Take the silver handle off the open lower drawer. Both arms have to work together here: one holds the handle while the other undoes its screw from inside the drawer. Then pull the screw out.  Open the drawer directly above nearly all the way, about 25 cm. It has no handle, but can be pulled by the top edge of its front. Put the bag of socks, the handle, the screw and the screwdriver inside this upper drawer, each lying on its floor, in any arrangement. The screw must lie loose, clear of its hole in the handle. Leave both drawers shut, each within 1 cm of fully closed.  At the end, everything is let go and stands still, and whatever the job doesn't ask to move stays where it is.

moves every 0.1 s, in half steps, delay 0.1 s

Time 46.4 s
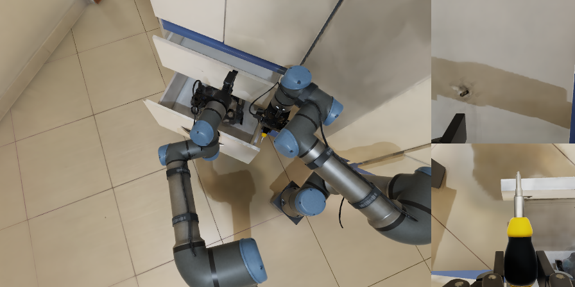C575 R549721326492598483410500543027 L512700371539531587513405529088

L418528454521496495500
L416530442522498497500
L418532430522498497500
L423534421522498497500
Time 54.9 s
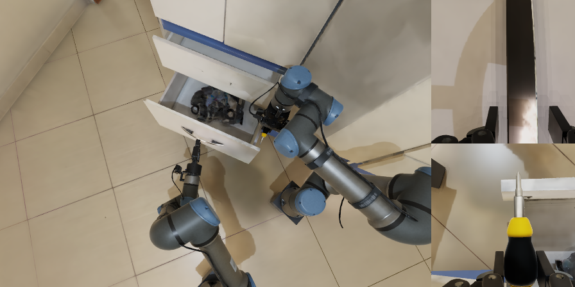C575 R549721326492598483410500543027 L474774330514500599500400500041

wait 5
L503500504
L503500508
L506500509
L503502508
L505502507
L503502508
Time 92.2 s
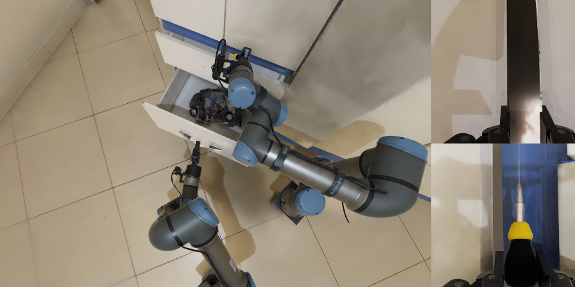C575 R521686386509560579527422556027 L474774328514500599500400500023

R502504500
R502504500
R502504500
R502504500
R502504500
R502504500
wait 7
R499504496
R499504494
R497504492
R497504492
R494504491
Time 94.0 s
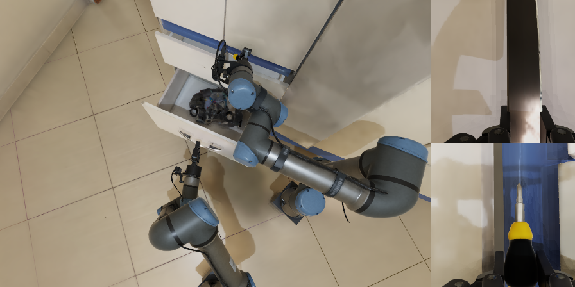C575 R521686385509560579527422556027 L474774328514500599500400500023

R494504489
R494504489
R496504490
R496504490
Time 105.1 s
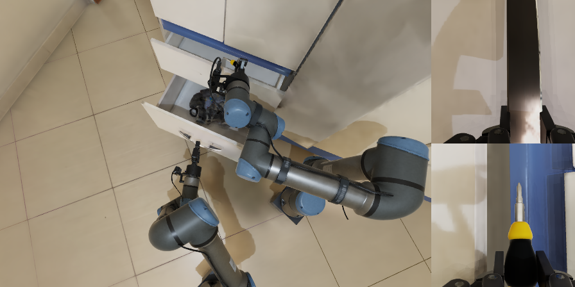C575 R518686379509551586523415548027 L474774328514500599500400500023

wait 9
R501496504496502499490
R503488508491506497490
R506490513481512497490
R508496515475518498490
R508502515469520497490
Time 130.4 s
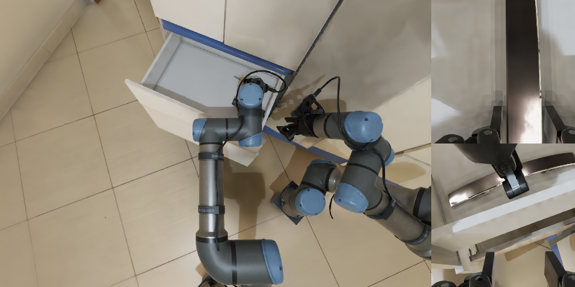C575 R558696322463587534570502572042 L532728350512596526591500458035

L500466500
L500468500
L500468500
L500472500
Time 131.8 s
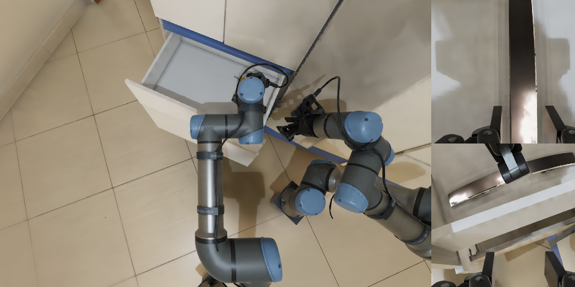C575 R558696322463587534570502572042 L530718350513595528591499459035

L428396453529496489500
L423390435533496489500
L422390419535494490500
L428398406537496492500
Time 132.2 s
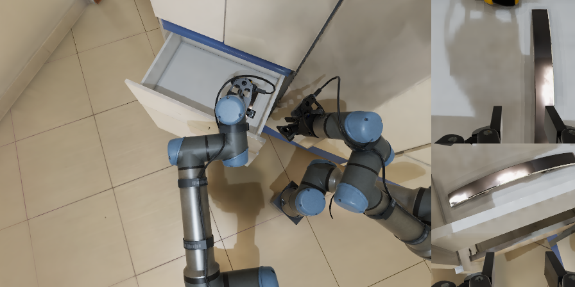C575 R558696322463587534570502572042 L515698339519586548592501462035

L436408401536496494500
L448424403534498497500
L462442411528498498500
L474458427522498501500
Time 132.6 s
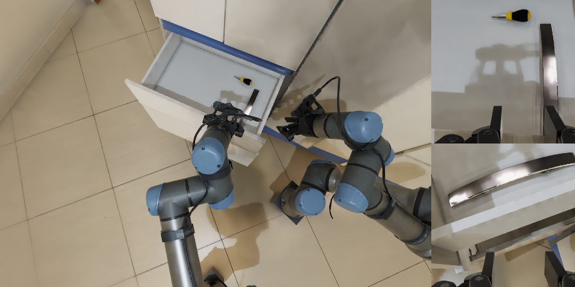C575 R558696322463587534570502572042 L505684321520573565593506464035

L484474452514500500500
L495488479508500501500
L499496494
hold
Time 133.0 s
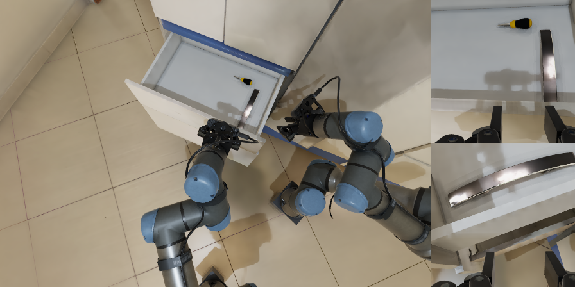C575 R558696322463587534570502572042 L503681316520569570593508465035

hold
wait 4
L501532504501504494500
L501590504503514483500
L500612500506516477500
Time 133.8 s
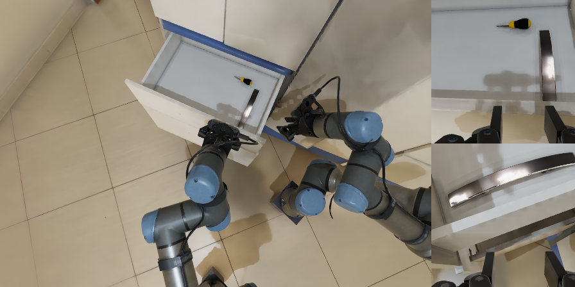C575 R558696322463587534570502572042 L503684316523568570593507464035

L500574498504512485500
L500522500
hold
hold
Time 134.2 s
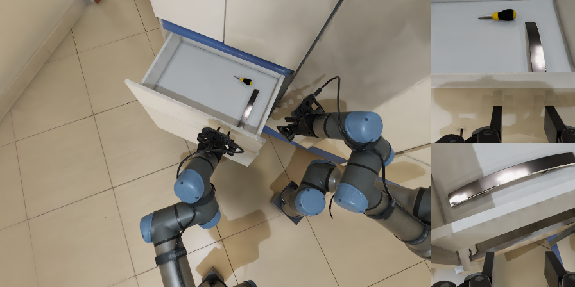C575 R558696322463587534570502572042 L503695315532564569591500458035

hold
L504502512
L510500523
L513500530
L509500519
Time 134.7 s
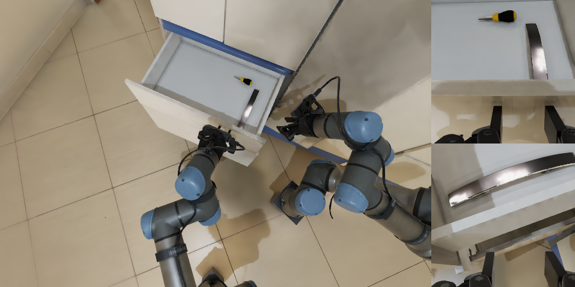C575 R558696322463587534570502572042 L505695319532565569591500458035

L509500519
L512500522
L515500532
L515500530
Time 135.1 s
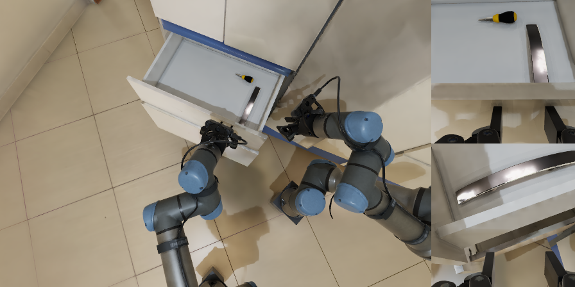C575 R558696322463587534570502572042 L506696322532565569591500458035

L513500530
L513500530
L515500532
L512500524
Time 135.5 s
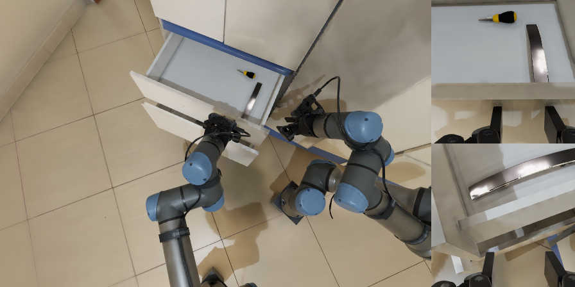C575 R558696322463587534570502572042 L509696328532565569591500458035

L512500524
L512500526
L515500532
L515500532
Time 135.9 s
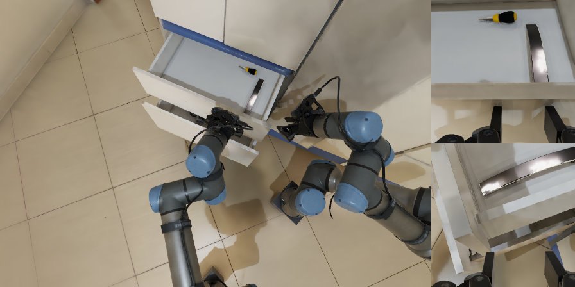C575 R558696322463586534570502572042 L511696333532565569591500458035

L515500530
L515500530
L515500530
L512500526
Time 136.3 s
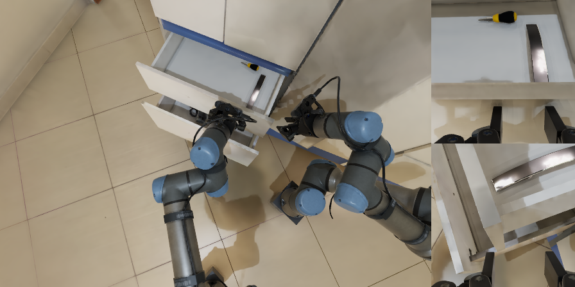C575 R558696322463586534570502572042 L513696337532565569591500458035

L512500524500500500494
L512500526500500500494
L515500530500500500494
L513500530
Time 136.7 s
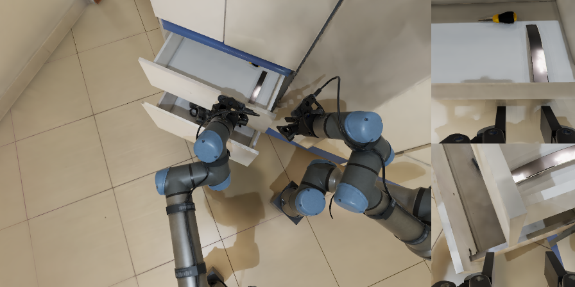C575 R558696322463586534570502572042 L516695343532564569591500458029

L515502530
L515502530
L515502530
L512502524
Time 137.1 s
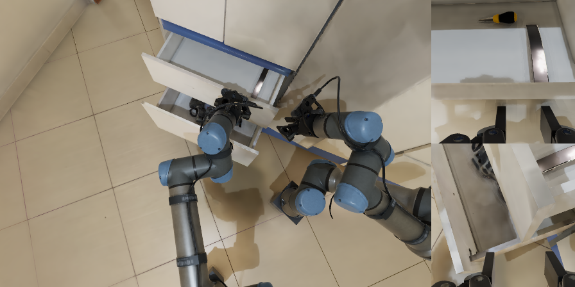C575 R558696322463586534570502572042 L518695348532564569591500458029

L512500524
L512500526
L515502532
L515502532
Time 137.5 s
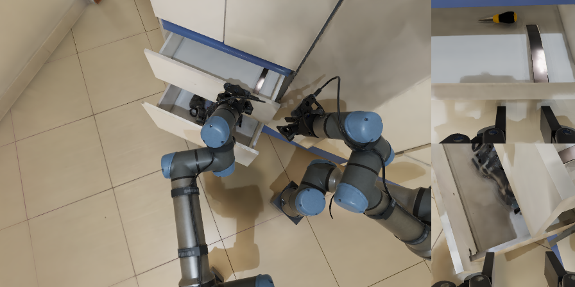C575 R558696322463586534570502572042 L521695353532564569591500458029

L515502530
L515502530
L515502530
L512502524
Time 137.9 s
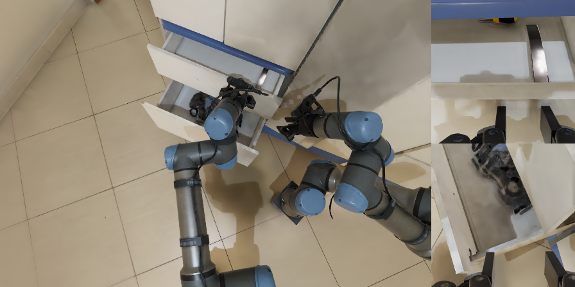C575 R558696322463586534570502572042 L523695358532564569591500458029

L512502524
L512502526
L515502532
L515502528
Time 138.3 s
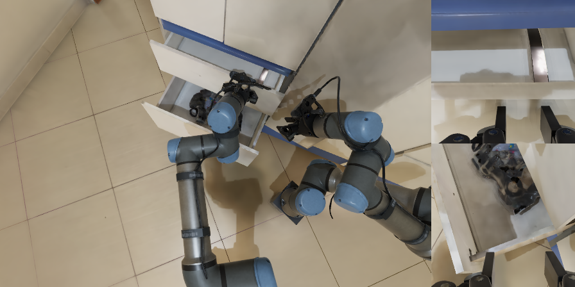C575 R558696322463586534570502572042 L525695363532564569591500458029

L512502526
L512502524
L512502522
L509502521
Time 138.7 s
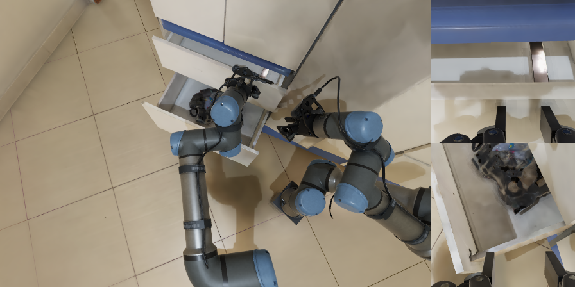C575 R558696322463586534570502572042 L527695367532564569591500458029

L509502517
L508502515
L506502513
L506502513
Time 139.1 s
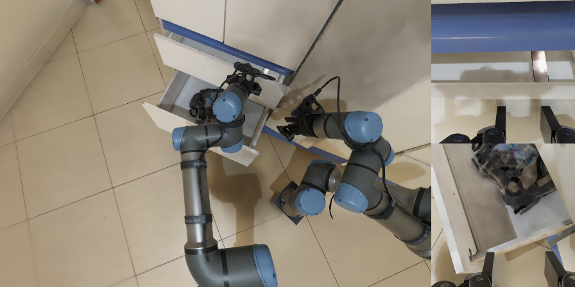C575 R558696322463586534570502572042 L528695370532564569591500458029

L506502511
L506502511
L506502509
L506502509
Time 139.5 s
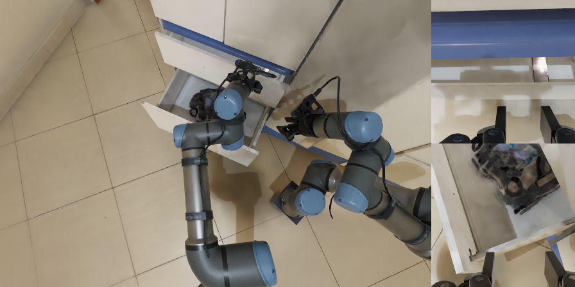C575 R558696322463586534570502572042 L529695373532564569591500458029

L505502507
L503502506
hold
L500500498
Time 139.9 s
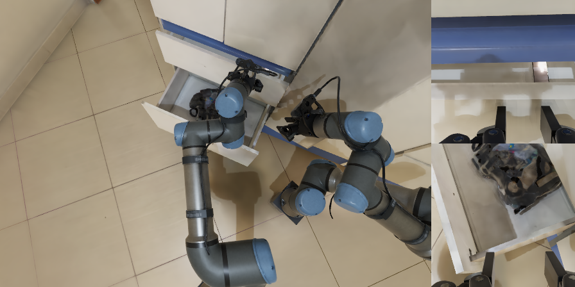C575 R558696322463586534570502572042 L530695374532564569591500458029

L499500496
L499498494
L497494494
L497492494
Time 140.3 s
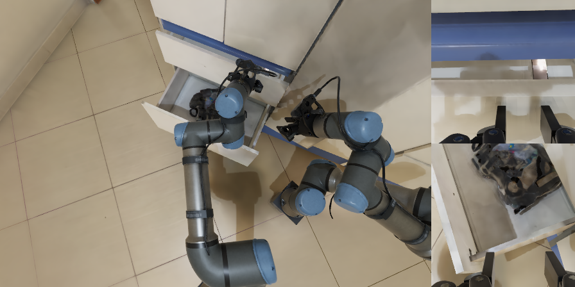C575 R558696322463586534570502572042 L530696373532565569591500458029

L495494495
L495494495
L495494495
L497494494
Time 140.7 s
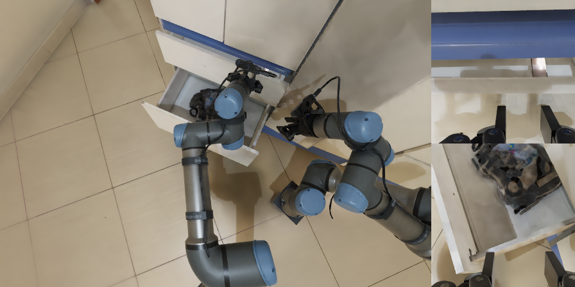C575 R558696322463586534570502572042 L530695372532565569591500458029

L497492494
L495492495
L495494495
L495496495
